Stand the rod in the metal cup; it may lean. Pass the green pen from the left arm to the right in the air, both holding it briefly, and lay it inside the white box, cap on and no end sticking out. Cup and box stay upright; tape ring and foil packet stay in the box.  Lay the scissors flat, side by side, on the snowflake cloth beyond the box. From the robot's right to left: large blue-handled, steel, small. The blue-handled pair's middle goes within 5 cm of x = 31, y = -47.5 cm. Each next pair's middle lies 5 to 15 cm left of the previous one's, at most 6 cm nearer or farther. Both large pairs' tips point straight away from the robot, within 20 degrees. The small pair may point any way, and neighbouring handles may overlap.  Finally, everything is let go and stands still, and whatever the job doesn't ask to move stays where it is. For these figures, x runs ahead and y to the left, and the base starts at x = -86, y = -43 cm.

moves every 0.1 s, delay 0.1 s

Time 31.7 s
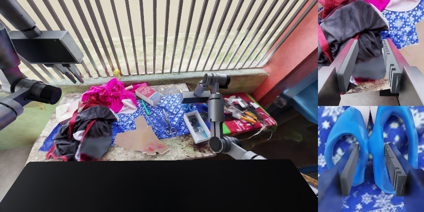C552 R550653368497597526600501508032e559608286 L414572338499599514600501501023e392557313 E500552

R500500500500500500510
hold
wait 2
R499493499
R499487499
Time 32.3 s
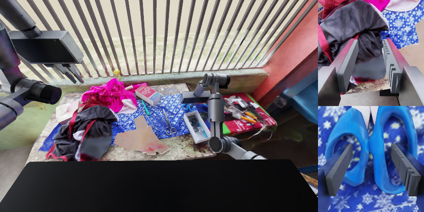C552 R551652367497597525600501508036e559607286 L414572338499599514600501501023e392557313 E500552

R495483497501498500500
R491482494501496500500
R481479488501493500500
R474476483502491500500
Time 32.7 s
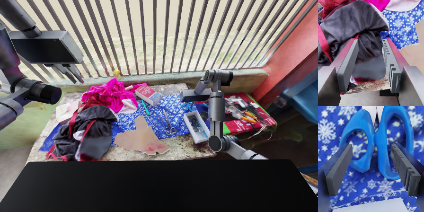C552 R545643364495596527599500515036e557606286 L414572338499599514600501501023e392557313 E500552

R484486489501495500500
R496497497
hold
hold
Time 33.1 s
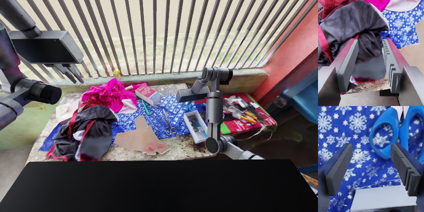C552 R542641362495596528598500518036e553607282 L414572338499599514600501501023e392557313 E500552

R491503495e497503495
R469511482500498499500e490509484
R447518466500497499500e484514471
R434520456501496500500e481515464
R437516455501496501500e482512466
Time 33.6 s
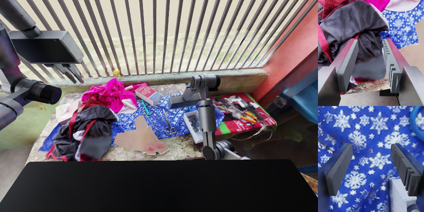C552 R523647349495596528598499521036e550610276 L414572338499599514600501501023e392557313 E500552

R459509468500497502500e489506478
R484503487e496502491
R497500498
hold
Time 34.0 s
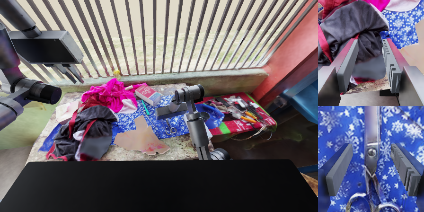C552 R511649341492596528597501525036e546613268 L414572338499599514600501501023e392557313 E500552

hold
hold
R500502500500500500492
R500504501500501500492
R500504501500501500495
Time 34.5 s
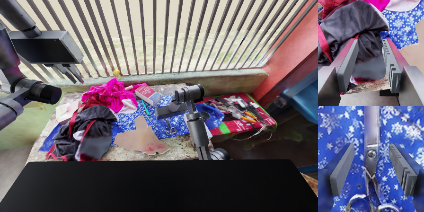C552 R511650341492596528597501524030e546613268 L414572338499599514600501501023e392557313 E500552

R501503501
R501503500e507503504
R500504500e508504505
R500505500
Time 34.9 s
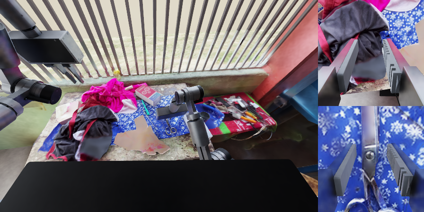C552 R512652341492596528597501523029e547614268 L414572338499599514600501501023e392557313 E500552

R500504500
R500504500
R500503500
R500503500
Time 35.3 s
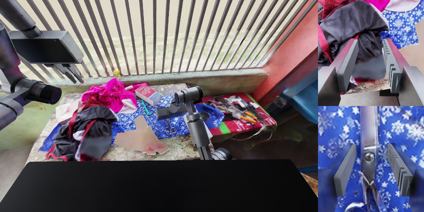C552 R512653341492596528597501523029e548614269 L414572338499599514600501501023e392557313 E500552

R500503500
R500500500
hold
hold
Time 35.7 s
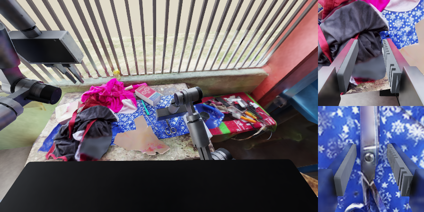C552 R512653341493595529597500523029e548614268 L414572338499599514600501501023e392557313 E500552

R500499499
R501498499
hold
hold
hold
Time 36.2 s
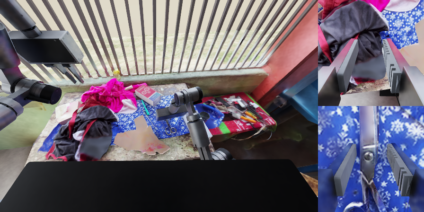C552 R512653341493596529597500524029e548614268 L414572338499599514600501501023e392557313 E500552

hold
R500500500500500500471
R500500500500500500471
R500500500500500500482
R500500500500500500485
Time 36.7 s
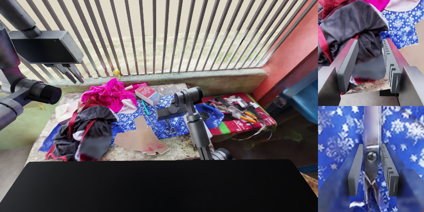C552 R512653341493596529597500524017e548614269 L414572338499599514600501501023e392557313 E500552

R500500500500500500485
R500500500500500500485
R500494501
R500487501
R500484506500501500490
R500484511500502500490
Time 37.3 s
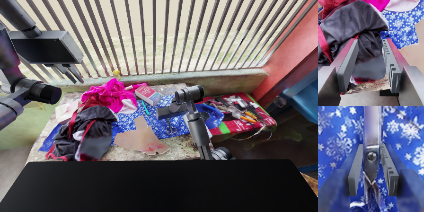C552 R513649342493596528597500523017e548612272 L414572338499599514600501501023e392557313 E500552

R500479522500504500490
R500475532500506500490
R500484520501504500490e503484521
R500495505e504497507
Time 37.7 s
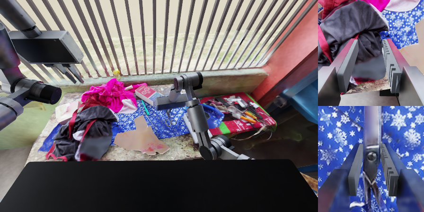C552 R512641352494596529599501517016e547605279 L414572337499599514600501501023e392557313 E500552

hold
hold
hold
R505502509e501497504
R520508530500502499490e505492512
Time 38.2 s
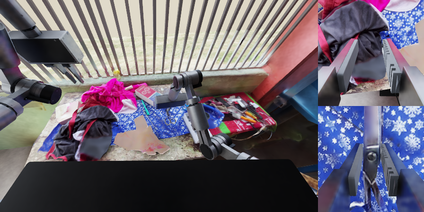C552 R514643355495596529599500517016e549603283 L414572338499599514600501501023e392557313 E500552

R534514550500504499490e510485521
R538515555500503500490e513482525
R533513546e512482522
R520507528e508488514
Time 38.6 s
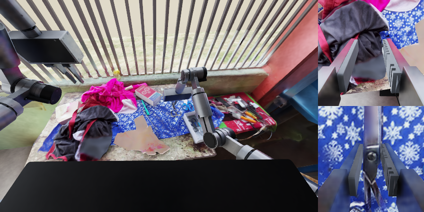C552 R527649374496596529599500513016e552599289 L414572338499599514600501501023e392557313 E500552

R507503510e503495505
R501500502
hold
hold
